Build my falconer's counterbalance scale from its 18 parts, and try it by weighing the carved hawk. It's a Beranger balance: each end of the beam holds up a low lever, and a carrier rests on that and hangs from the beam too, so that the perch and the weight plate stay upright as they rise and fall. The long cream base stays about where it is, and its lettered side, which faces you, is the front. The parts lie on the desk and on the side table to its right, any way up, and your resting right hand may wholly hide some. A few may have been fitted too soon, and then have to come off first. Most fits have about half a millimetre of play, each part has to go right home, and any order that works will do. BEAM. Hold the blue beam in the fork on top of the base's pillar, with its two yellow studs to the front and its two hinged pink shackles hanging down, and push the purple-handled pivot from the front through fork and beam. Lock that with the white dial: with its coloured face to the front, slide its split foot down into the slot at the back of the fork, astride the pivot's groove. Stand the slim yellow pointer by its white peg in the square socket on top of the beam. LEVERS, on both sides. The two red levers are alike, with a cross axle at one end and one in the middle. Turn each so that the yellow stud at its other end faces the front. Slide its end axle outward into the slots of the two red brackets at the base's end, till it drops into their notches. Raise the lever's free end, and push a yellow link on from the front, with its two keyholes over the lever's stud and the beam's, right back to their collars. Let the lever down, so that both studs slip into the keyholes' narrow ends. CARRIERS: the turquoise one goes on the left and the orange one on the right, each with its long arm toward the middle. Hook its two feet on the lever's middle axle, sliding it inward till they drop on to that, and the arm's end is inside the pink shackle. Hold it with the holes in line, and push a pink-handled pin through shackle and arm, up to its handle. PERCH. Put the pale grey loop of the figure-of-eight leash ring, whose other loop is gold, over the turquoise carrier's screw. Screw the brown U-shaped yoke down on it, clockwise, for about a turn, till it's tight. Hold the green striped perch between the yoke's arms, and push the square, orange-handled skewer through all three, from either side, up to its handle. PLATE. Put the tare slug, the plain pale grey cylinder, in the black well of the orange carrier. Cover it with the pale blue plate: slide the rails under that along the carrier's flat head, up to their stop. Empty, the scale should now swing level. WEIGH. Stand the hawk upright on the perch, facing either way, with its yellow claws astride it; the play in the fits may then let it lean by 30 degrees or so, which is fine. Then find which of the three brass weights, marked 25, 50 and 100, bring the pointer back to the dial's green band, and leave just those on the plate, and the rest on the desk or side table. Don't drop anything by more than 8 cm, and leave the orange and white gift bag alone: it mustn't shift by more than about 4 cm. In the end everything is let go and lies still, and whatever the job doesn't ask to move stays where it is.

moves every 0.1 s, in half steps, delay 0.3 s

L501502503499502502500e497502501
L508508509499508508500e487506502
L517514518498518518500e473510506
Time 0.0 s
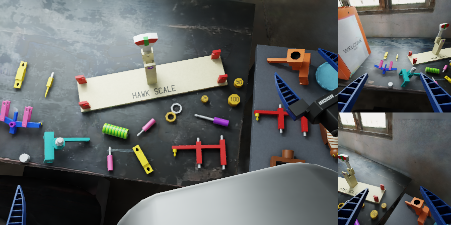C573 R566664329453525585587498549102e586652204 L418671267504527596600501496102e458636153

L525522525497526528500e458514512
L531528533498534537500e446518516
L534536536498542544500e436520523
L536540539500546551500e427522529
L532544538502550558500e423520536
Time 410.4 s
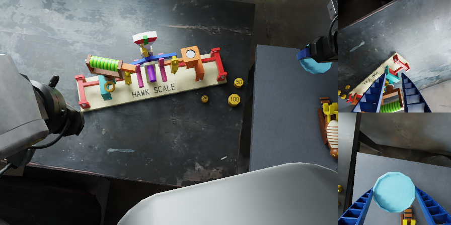C573 R587701349491596526599507508080e610633271 L446683307496597526414484548031e399599249

R309440474500484500490e433456577
R335444459502486494490e433448571
R366450452502488488490e435444563
R400458453504490487490e438442554
R428466458507492485490e448444542
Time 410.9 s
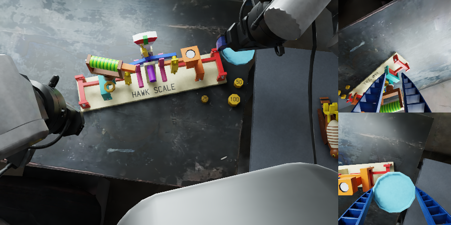C573 R537688348483596522598513517080e595625289 L446683307496597526414484548031e399599249

R453476464507494485490e456450532
R471482474506496487490e465462522
R486490485504498493490e479476512
R494496494e490490505
hold
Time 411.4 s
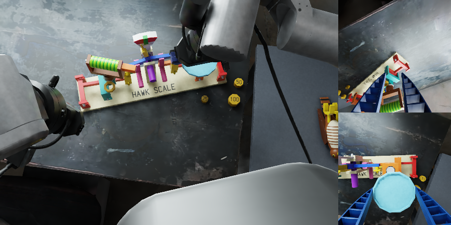C573 R517680338492597524598503521080e583613300 L446683307496597526414484548031e399599249

hold
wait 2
R498516499
R498528499
R501532498
R502524501
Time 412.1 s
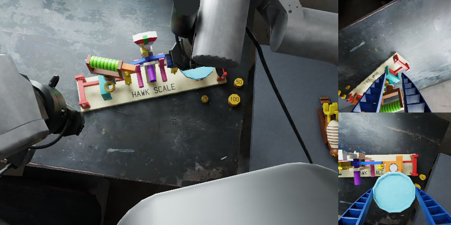C573 R515679336495596526598500522080e581611301 L446683307496597526414484548031e399599249

R502520501
R502518501
R501518498
R500516500
R500514500
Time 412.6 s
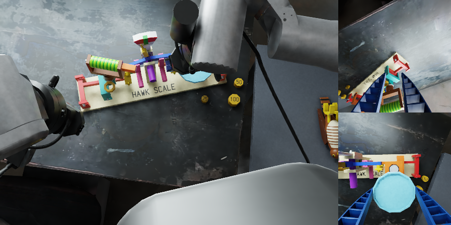C573 R515684336495596526598500522080e581613301 L446683307496597526414484548031e399599249

R502514501
R500514500
R500510500
R500504500
hold
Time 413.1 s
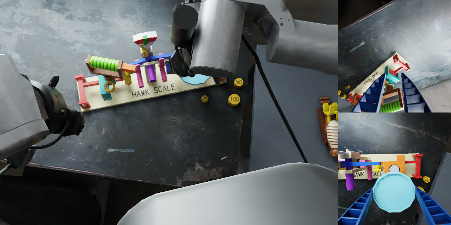C573 R515687336494596526598500522080e581614300 L446683307496597526414484548031e399599249

hold
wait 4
R500504500
R500508500498500499490
R501510498
R501512498
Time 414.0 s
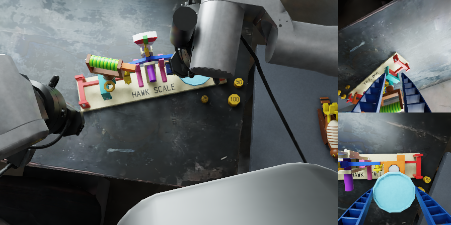C573 R515688336495596526598499522080e581615300 L446683307496597526414484548031e399599249

R500510500
R501508503
R500500500
R500500500
hold
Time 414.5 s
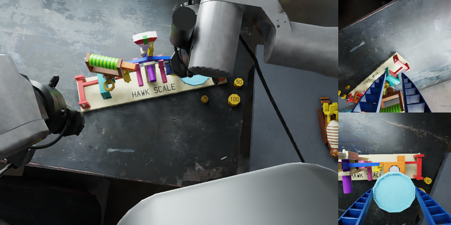C573 R515689336495596526598500522080e580616300 L446683307496597526414484548031e399599249

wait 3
R501502496
R502504492498500499490
R505504491496500499490
R506506489494500498490
R500500500500500500490
R500500500500500500490
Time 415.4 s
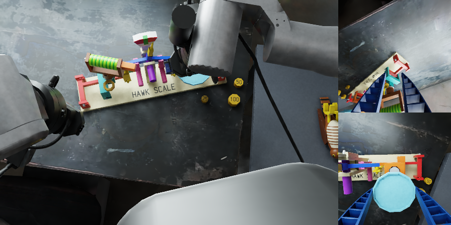C573 R515689337495597525598500522080e580616300 L446683307496597526414484548031e399599249

hold
hold
hold
R501504498494500498490
R501508496487500496490
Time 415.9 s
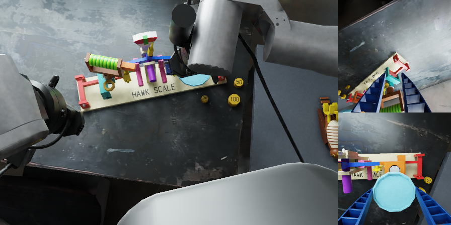C573 R515689336495597525598500522080e580616300 L446683307496597526414484548031e399599249

R500500500500500500490
R500500500500500500490
hold
hold
R499498504
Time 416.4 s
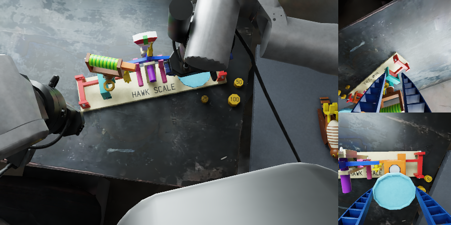C573 R515690335496598521597499523080e578615301 L446683307496597526414484548031e399599249

hold
R501498503488502498490
R504500501477502494490
R503496503478504495490
R504496501487504496490
R504492501494502498490
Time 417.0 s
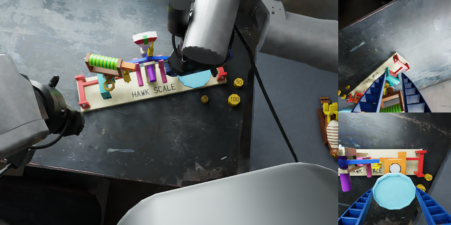C573 R515690335497599514597500523080e577615301 L446683307496597526414484548031e399599249

R500490500
R499490502
R499494502e501486504
R499496502e501486504
R501498503
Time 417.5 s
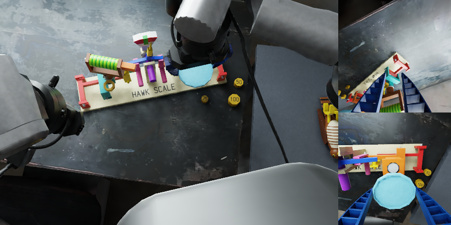C573 R516689335500600505598499522080e572614302 L446683307496597526414484548031e399599249

hold
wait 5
R499502502498500499490
R499506502
R499510502496500499490
R499510502494500498490
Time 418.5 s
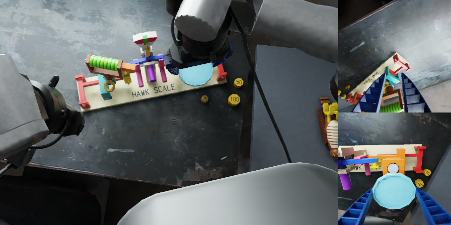C573 R516688335499600505598499522080e572612303 L446683307496597526414484548031e399599249

R499508504
R501508504
R500500500
R500500500
hold
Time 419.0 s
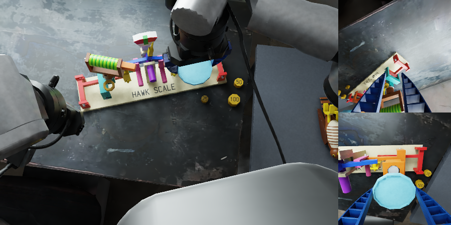C573 R515689336500600503598499521080e570612303 L446683307496597526414484548031e399599249

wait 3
R501504496
R502504494
R502506492498498499490
R503508490
R503506490
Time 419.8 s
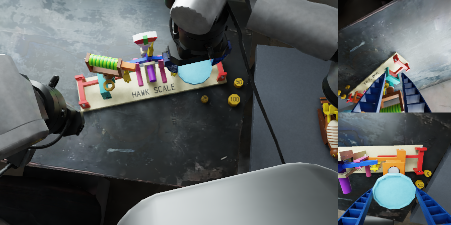C573 R515689336500600503598499521080e570612303 L446683307496597526414484548031e399599249

R500500500
R500500500
hold
hold
hold
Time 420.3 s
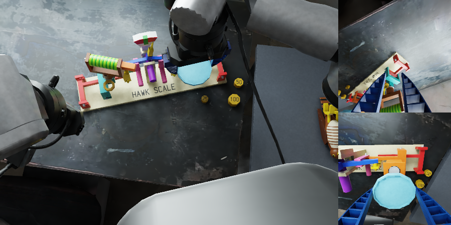C573 R515689336500600503597499522080e570612303 L446683307496597526414484548031e399599249

R501504496
R502508494498500499490
R501510496
R500500500
hold
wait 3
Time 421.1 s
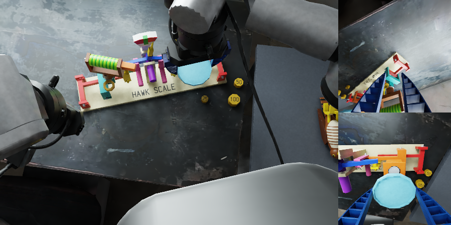C573 R515690336500600502598499522080e569612303 L446683307496597526414484548031e399599249

R501504498498500499490
R501506496494500498490
R502504494492500498490
R500500500500500500490
R500500500500500500490
hold
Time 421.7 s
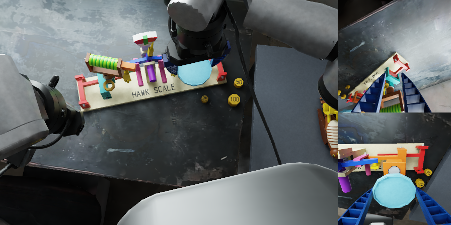C573 R515690336501600500597499522080e568612303 L446683307496597526414484548031e399599249

hold
hold
hold
R501484503
R501468503
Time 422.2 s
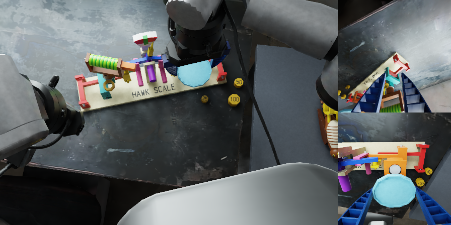C573 R515690335501600498597499523080e567612303 L446683307496597526414484548031e399599249

R499446497488500498490
R499434491476500496490
R498430493470502495490
R497430491466502493490e413442501
R495428490466504493490e382440487
R507438492475504492490
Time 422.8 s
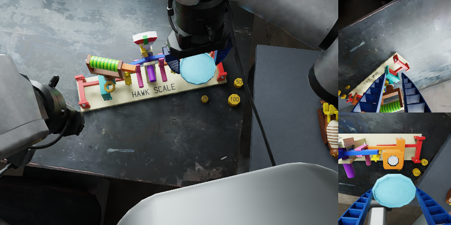C573 R517680333505599485597499524080e561607304 L446683307496597526414484548031e399599249

R500456494486504498490
R505480510e442486479
R505492510e466496487
Re478502491
Re485500493
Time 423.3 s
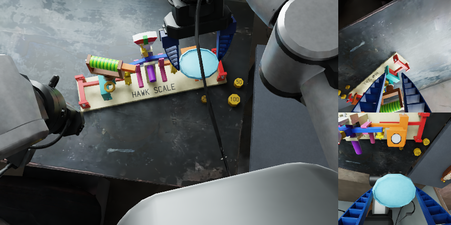C573 R516667329508593463597501523080e540597301 L446683307496597526414484548031e399599249

Re485502493
Re487502494
Re487502494
Re487502494
R500504500501502498490e502502501
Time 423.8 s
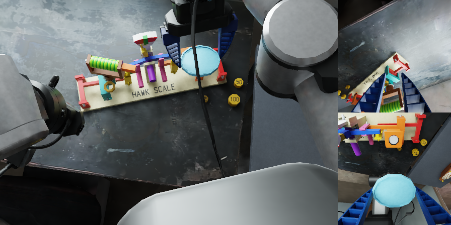C573 R517666330508593464597500523080e538596301 L446683307496597526414484548031e399599249

R504516499502506494490e511506504
R506532500502510492490e529512509
R507544498505514491490e548518515
R505548497509516492490e567520522
R504548501512516495490e572522519
R497544503515518499490e561526512
R494536506517520499490e558526508
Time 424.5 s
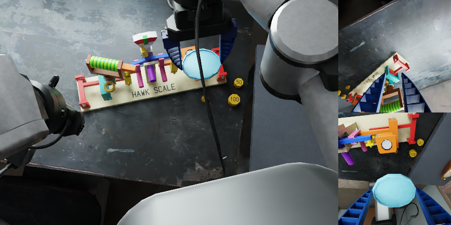C573 R518672330512593466599492513080e541599302 L446683307496597526414484548031e399599249

R489526507518520504490e555522505
R487518508517518506490e549518503
R491512508513512506490e540514500
R492506504509506505490e525510500
R497502501e513506500
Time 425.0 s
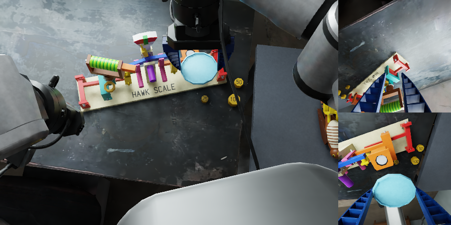C573 R517681333508597479599490493080e556604305 L446683307496597526414484548031e399599249

hold
hold
hold
hold
R499510502502508501490e511508499
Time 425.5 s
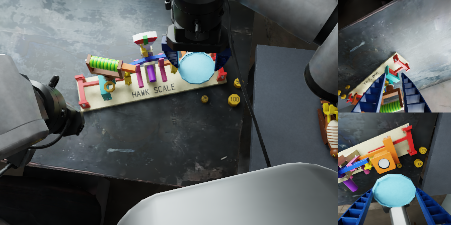C573 R516682333505599485599493488080e561606305 L446683307496597526414484548031e399599249

R498526506509520505490e533522496
R498534506516530509490e553532492
R499528502512524508490e549528493
R499512496505508504490e523514495
hold
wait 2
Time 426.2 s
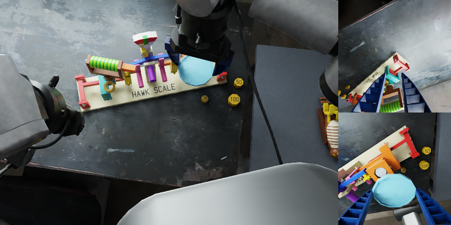C573 R516688335499600492596498471080e568611304 L446683307496597526414484548031e399599249

hold
R501504503
R501508504
R499510504
R497510501
R499508504499500502490
R498506506
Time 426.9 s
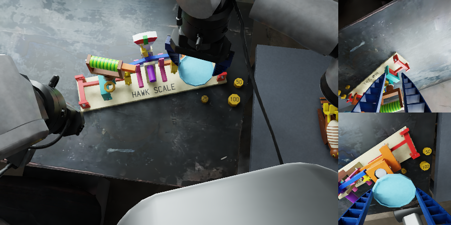C573 R516688335499600493596499470080e569611303 L446683307496597526414484548031e399599249

R498504506
R496502505
R498500506
R499500504e499488504
R497500501e499488504
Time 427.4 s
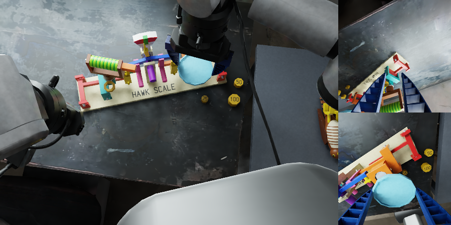C573 R516690336498600493595500470079e568612303 L446683307496597526414484548031e399599249

R499500504
hold
R497500501
R499500504
R499500504
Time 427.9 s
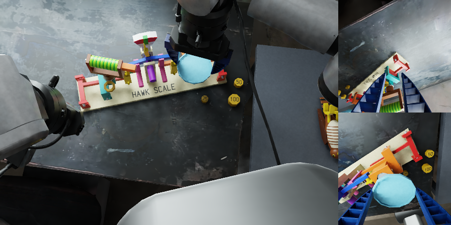C573 R515690337498600493596500470079e567611304 L446683307496597526414484548031e399599249

R498500506
R498500506
R498500508
R496500507
R496500505
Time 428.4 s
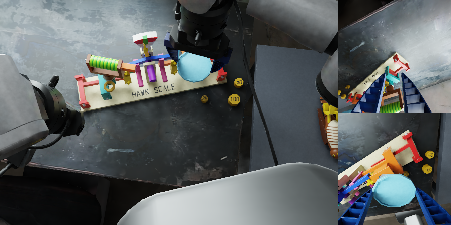C573 R515690338498600493595500470079e566610304 L446683307496597526414484548031e399599249

R498500506
R499500504
hold
hold
hold
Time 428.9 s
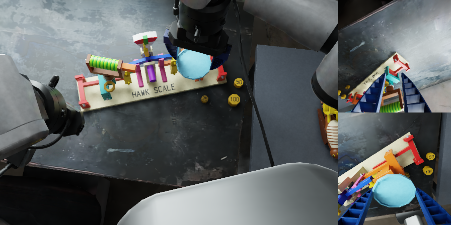C573 R515690340498600493595500470079e565610304 L446683307496597526414484548031e399599249

hold
hold
R500500500500500500514
R500500500500500500510
R500500500500500500508
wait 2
